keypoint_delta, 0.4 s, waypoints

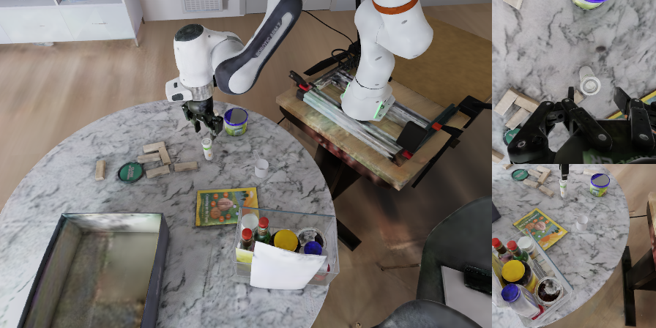R -130 718 668, 1 100 0, 84 -1 -55, 60. Camera 842, 0 80 60, 100 0 0

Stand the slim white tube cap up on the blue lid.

R499564496504499497497499502
